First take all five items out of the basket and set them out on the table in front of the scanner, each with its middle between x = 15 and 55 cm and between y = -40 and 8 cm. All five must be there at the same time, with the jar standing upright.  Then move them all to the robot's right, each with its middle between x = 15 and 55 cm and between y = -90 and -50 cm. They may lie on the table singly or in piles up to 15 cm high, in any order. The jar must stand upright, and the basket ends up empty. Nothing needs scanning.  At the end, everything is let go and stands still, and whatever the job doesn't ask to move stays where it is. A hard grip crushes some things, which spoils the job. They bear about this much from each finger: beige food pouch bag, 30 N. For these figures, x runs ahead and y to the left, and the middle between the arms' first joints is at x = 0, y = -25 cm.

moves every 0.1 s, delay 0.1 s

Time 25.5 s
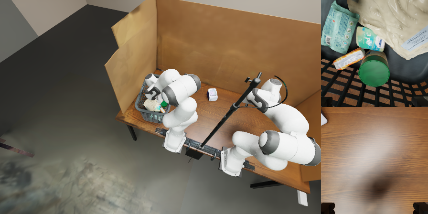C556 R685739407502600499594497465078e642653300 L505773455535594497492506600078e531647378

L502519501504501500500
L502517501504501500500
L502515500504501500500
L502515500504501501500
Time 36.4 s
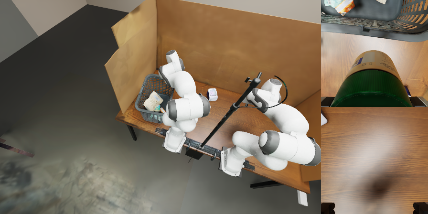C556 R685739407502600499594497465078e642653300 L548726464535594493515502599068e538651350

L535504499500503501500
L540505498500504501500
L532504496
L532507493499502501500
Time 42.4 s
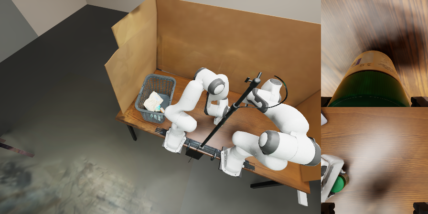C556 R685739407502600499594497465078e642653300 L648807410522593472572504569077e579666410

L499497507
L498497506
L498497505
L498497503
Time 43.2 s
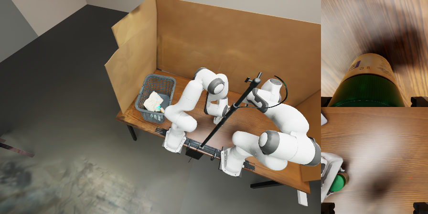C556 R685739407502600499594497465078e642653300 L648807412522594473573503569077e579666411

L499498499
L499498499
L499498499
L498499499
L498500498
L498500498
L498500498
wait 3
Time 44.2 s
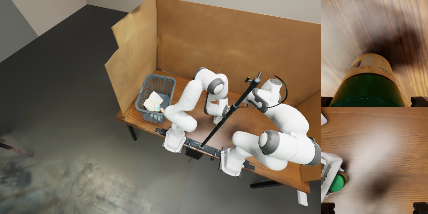C556 R685739407502600499594497465078e642653300 L647807412522594473573502568077e578665410

L496483504
L493466509
L485452516
L477444522
L468450525
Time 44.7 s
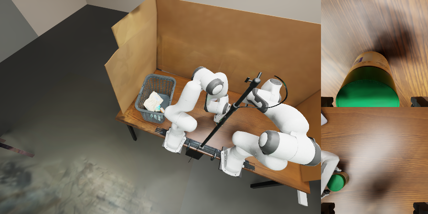C556 R685739407502600499594497465078e642653300 L646799414522593472574503567077e573661406

L463458525501497500500
L460467524
L468478518
L469480518500498499500
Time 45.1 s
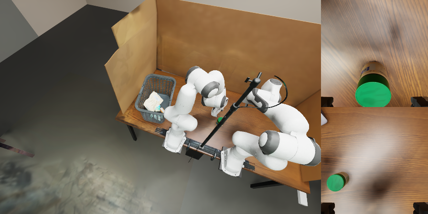C556 R685739407502600499594497465078e642653300 L637787422522594473572503569077e562652395

L469481519
L466479523500498498500
L472482520500498497500
L471480520500498497478
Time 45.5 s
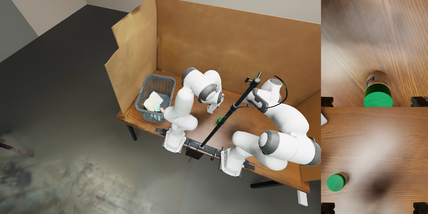C556 R685739407502600499594497465078e642653300 L627781428522594473572503570077e556649388

L470479520500498497478
L467478522500498498491
L472481519500498498510
L471481520
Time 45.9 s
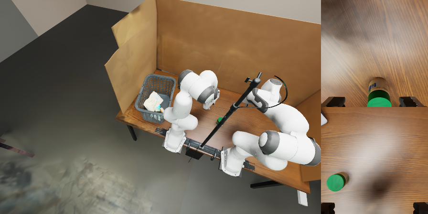C556 R685739407502600499594497465078e642653300 L619776434524593474570502571054e551648382

L469481521500499499500
L465479524
L471483520
L470482521501499499500
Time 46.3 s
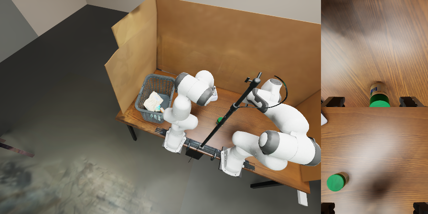C556 R685739407502600499594497465078e642653300 L610770440525593474569502573054e547647377

L469481521
L465480524500499499500
L471483520
L471482522
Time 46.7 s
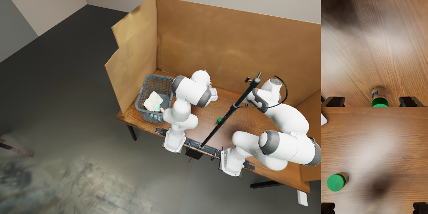C556 R685739407502600499594497465078e642653300 L600765445526593474567502574054e543647373

L471481524501500498500
L468478527
L474481524
L472481523500499499500
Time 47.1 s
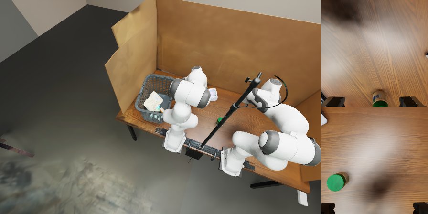C556 R685739407502600499594497465078e642653300 L591760451527593475566501575054e541647370

L469481523
L465480524500499499500
L470483521
L468484519
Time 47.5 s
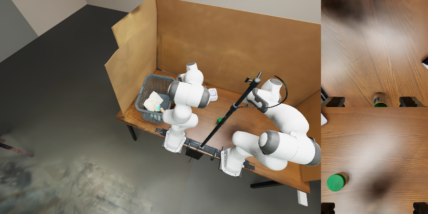C556 R685739407502600499594497465078e642653300 L581754456528593475565501576054e540647368

L465484516500500498500
L460483516
L466485514
L463487512500499499500
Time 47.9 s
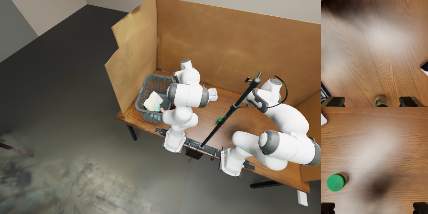C556 R685739407502600499594497465078e642653300 L571750459530592475564500577054e539647367

L461488509
L456488507
L463490506
L462491503
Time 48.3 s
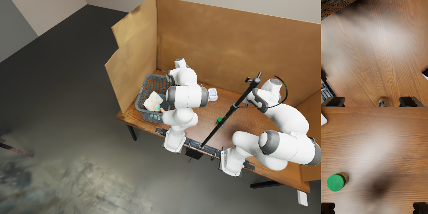C556 R685739407502600499594497465078e642653300 L559747460530592475563500578054e538647365

L460492500501500499500
L455492498
L462493498
L461495495
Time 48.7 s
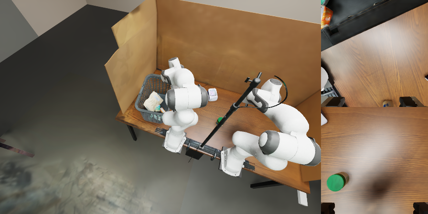C556 R685739407502600499594497465078e642653300 L547745459531592475562500578054e537648362

L460496492500500499500
L456497490
L463498491
L462498491
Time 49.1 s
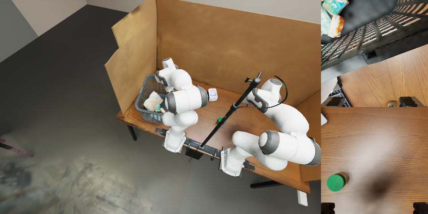C556 R685739407502600499594497465078e642653300 L536744456532591475562500579054e536648360

L460499490
L455499488501500500500
L462499490
L461499490
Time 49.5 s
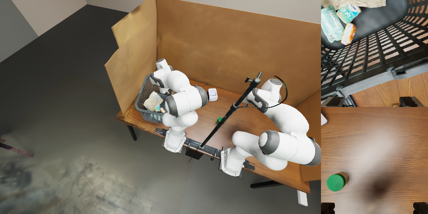C556 R685739407502600499594497465078e642653300 L524744452532591475561500579054e536649359

L459499490501500500500
L455499489
L462499492
L465509494500500499500
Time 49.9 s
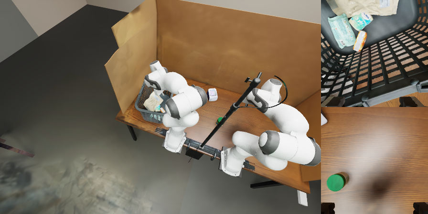C556 R685739407502600499594497465078e642653300 L513744448533591476561499579054e536649358

L467520495
L465531495
L472529499
L480538503
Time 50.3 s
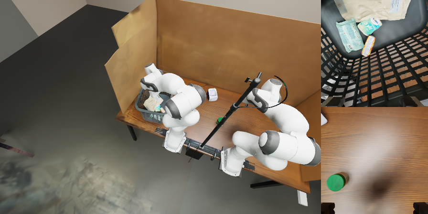C556 R685739407502600499594497465078e642653300 L505747444534591476560498580054e535649359

L487545505
L490552506
L492546505
L493547506
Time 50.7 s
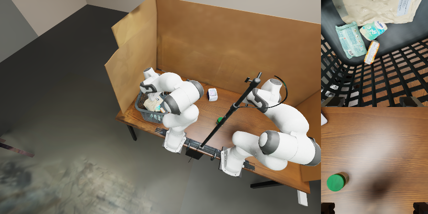C556 R685739407502600499594497465078e642653300 L503758444534591475561499579054e533647366

L494549508
L495551508
L496545508
L496542508
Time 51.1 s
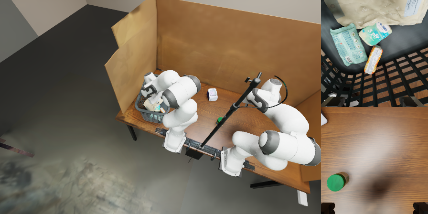C556 R685739407502600499594497465078e642653300 L502770443533591475561499579054e531647375

L495538509
L495535508
L495531508
L495528507
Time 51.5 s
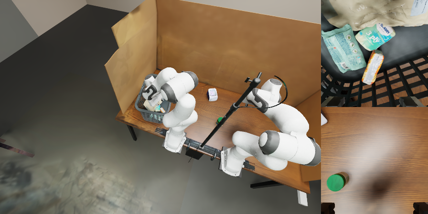C556 R685739407502600499594497465078e642653300 L502779443534591475561499579054e529647384

L495524507
L494521507
L494520507
L494519507
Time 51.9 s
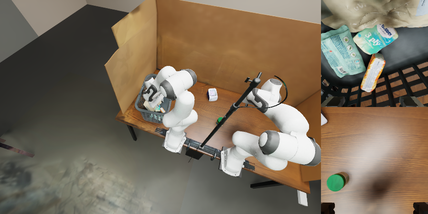C556 R685739407502600499594497465078e642653300 L502783443534590474561499579054e528648389

L495519507
L495517507
L495514507
L495512507
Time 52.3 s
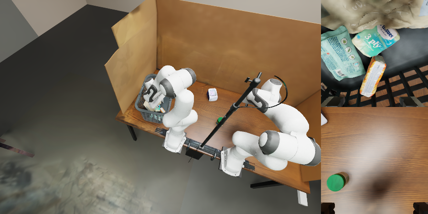C556 R685739407502600499594497465078e642653300 L502786443534590474561499579054e528649392

L494510507
L494509507
L495508506
L496506505
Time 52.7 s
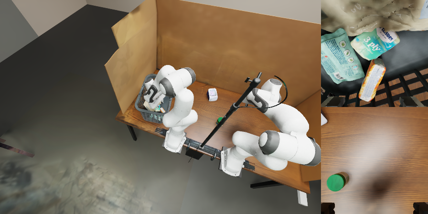C556 R685739407502600499594497465078e642653300 L502788444534591476561499579054e527649394

L497503504
L498501503
hold
hold
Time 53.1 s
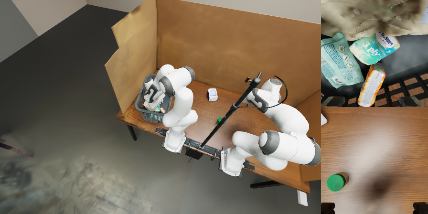C556 R685739407502600499594497465078e642653300 L501789445533591476561499579054e527650396

L501498499
L501498499
L501498499
L501498499
L501498499
L501498499
L501498499
L506512494501494500500
L510524490501490500500
L511530488500489500500
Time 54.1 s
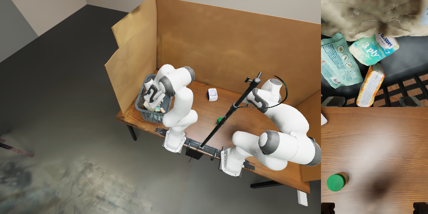C556 R685739407502600499594497465078e642653300 L501790445535591477558498581054e527650397

L511534487499493501500
L509533490498497501500
L508530493
L507524496
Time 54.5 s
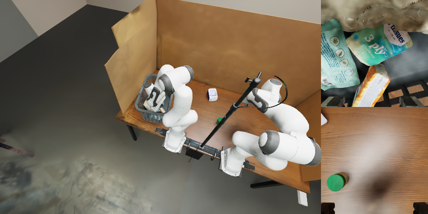C556 R685739407502600499594497465078e642653300 L504797442537591481551497586054e526651402

L506521496
L505518497
L504517497
L504516497
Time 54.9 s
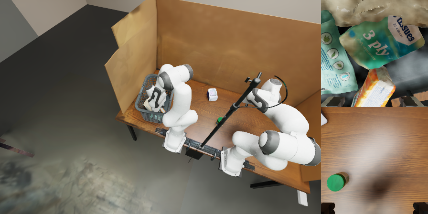C556 R685739407502600499594497465078e642653300 L506802441537591480551498586054e526653407

L504515497
L505515497
L503512498
L502510498
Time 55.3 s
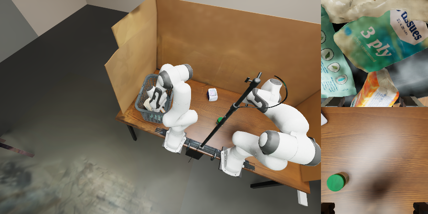C556 R685739407502600499594497465078e642653300 L507805441537591480551498586054e526655410

L501508498
L501507499500500502495
L501507499500500502495
L502506499500500501494
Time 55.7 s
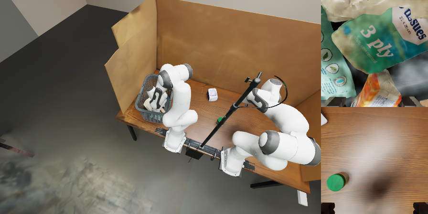C556 R685739407502600499594497465078e642653300 L507806441537591480551498586048e526655411

L502505498500501501494
L500504498500500500494
L499502498500500500494
L499500499500500500494
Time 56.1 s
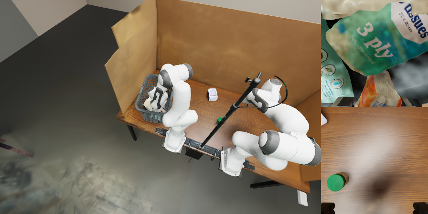C556 R685739407502600499594497465078e642653300 L508807441536591480552499585036e526656413

L499499500500500500495
L499499500500500500494
L500499500500500500495
L500499500500500500494
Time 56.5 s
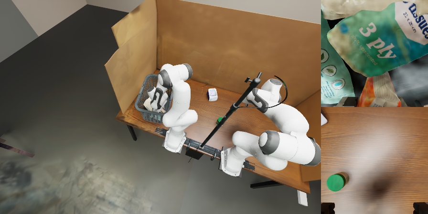C556 R685739407502600499594497465078e642653300 L508807440536591480552499586026e526656413

L500499500500500500494
L500499500500500500495
L500499500500500500495
L500499500500500500507
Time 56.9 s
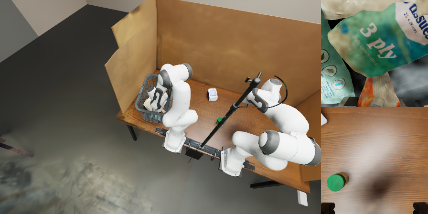C556 R685739407502600499594497465078e642653300 L508807440536591480552499586025e526656413

hold
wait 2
L500493500
L500487500
L500468500
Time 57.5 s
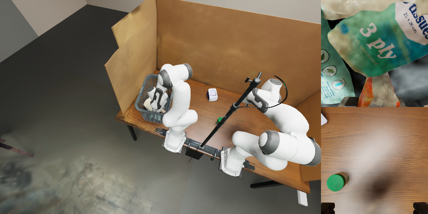C556 R685739407502600499594497465078e642653300 L508807440536591480552499585025e526656412

L501450500
L503432499
L506421499501497499500
L508414497501497499500
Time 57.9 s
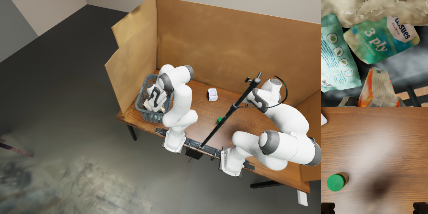C556 R685739407502600499594497465078e642653300 L505796441534591478554500584025e527651400

L509411495501497499500
L508411493501497499500
L507412492501497499500
L505413493
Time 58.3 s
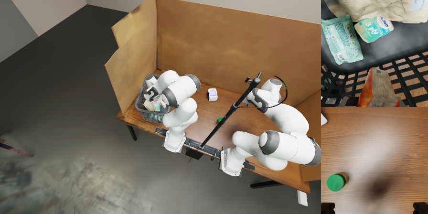C556 R685739407502600499594497465078e642653300 L506772442536591480554498584024e532647373

L504413494
L512417499498498501500
L519420503498498502500
L530439508497499502500
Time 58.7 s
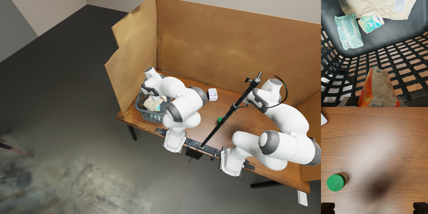C556 R685739407502600499594497465078e642653300 L508747442536591482553496585024e537650353

L538456512497500501500
L545470515497501499500
L537482511496501498500
L538489512496501498500
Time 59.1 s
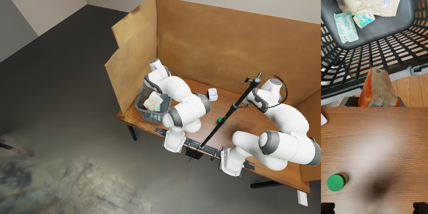C556 R685739407502600499594497465078e642653300 L517734446533593482554497584024e539652347

L540493514497500497500
L546495517497500497500
L538497515497500498500
L539499518497500499500
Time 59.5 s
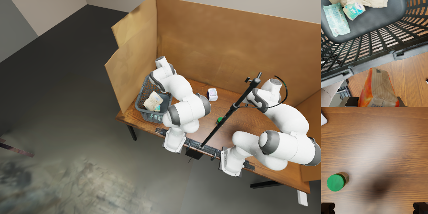C556 R685739407502600499594497465078e642653300 L528733449534592480557497582024e539652347

L540500521
L545501524498500499500
L537501521
L539502520
